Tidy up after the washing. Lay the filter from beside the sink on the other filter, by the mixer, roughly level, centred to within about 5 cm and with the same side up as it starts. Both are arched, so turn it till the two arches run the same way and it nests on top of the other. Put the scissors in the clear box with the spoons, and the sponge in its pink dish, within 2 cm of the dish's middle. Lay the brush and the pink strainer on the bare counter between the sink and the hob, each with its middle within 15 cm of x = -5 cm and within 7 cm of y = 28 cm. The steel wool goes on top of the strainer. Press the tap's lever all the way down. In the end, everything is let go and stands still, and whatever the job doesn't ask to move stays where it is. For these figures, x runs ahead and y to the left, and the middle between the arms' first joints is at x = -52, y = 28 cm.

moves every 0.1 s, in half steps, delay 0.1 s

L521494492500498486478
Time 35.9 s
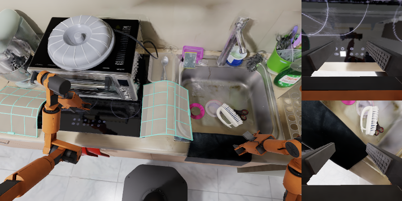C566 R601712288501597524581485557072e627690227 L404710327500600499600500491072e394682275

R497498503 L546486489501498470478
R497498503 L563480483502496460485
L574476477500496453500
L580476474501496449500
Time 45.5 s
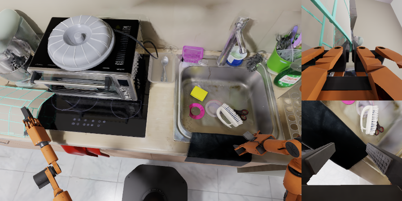C566 R602712288501597524581485557072e628690226 L340691327443483580505402482005e434697199

L503530520495500485496
L502518510498500490496
L501504501
hold
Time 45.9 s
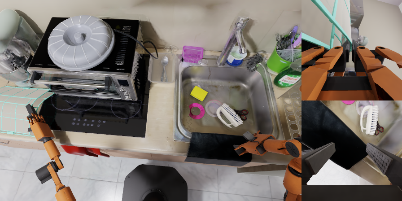C566 R602712288501597524581485557072e628690226 L341695331442490581497401485005e434697201

hold
L500500500500500500514
L500500500500500500514
L500500500500500500512
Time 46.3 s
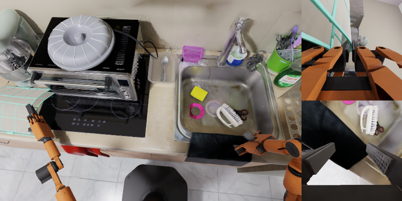C566 R602712288501597524581485557072e628690226 L341695331442490581497401485010e434697201

hold
hold
hold
hold
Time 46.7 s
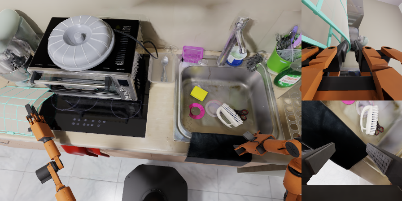C566 R602712288501597524581485557072e628690226 L341695331442490581497401485017e434697201

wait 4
L518500498500508500500
L534500493500514500500
L544502489500516500500
L548504487500518500500
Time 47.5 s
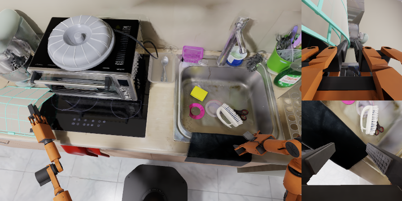C566 R602712288501597524581485557072e628690226 L346695330447490584496401485017e431697195

L550500484500520500500
L553498481499520501500
L529500489497512500500e486494468
L506502497e504498496
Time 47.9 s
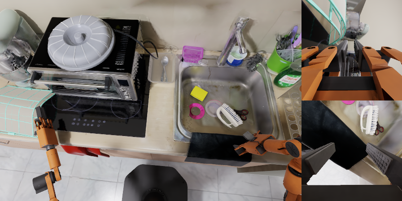C566 R602712288501597524581485557072e628690226 L357694328460490591493401485017e423696183

hold
hold
hold
R507500531502500504487 L500500500501500501540
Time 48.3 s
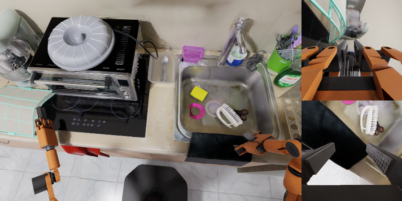C566 R602712288501597524581485557072e628689227 L358694328461490591493401486017e424696182

R513502565500500508487 L500500500500500500540
R521510589500502511491 L500500500500500500540
R524518603500502511500 L500500500500500500526
R522528605502500513500 L500498500500500500515
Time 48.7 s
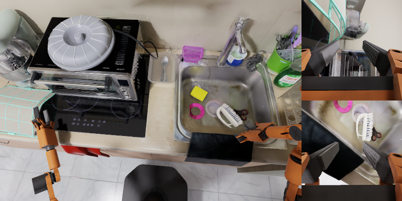C566 R605714302494597525582490556057e628687231 L357694328460490591493401486062e424696182

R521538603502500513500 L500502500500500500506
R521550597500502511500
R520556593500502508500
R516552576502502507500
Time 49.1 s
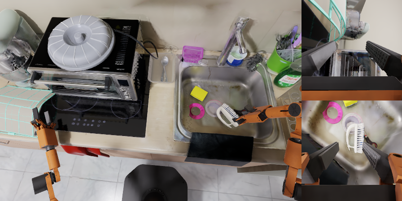C566 R610724324486596525583497556057e627685238 L357694328460490591493401486071e424696182

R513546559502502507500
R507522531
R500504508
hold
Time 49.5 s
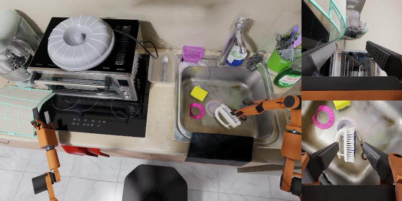C566 R612731334483595526584500555057e625683242 L357694328460490591493401486071e424696182

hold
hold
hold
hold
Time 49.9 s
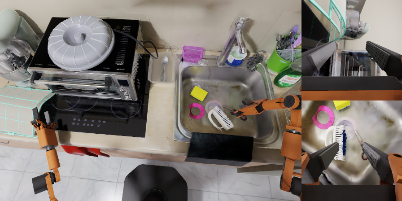C566 R612731334483595526584500555057e625684242 L357694328460490591493401486071e424696182

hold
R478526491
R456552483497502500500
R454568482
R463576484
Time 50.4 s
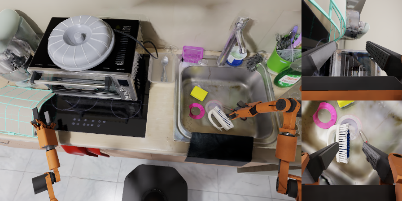C566 R607738333483595526584500554057e622686240 L357694328460490591493401486071e424696182

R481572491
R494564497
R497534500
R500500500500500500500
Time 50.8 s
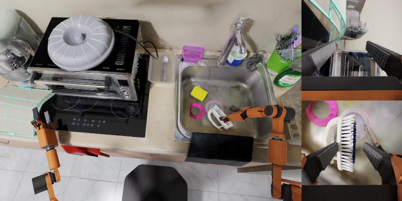C566 R603748333482595527584500554061e619690236 L357694328460490591493401486071e424696182

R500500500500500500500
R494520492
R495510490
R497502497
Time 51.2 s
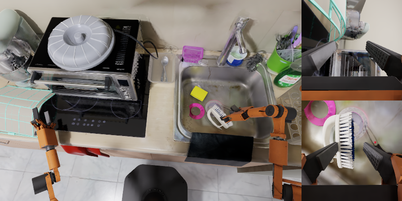C566 R603748332483595527585500553061e620690236 L357694328460490591493401486071e424696182

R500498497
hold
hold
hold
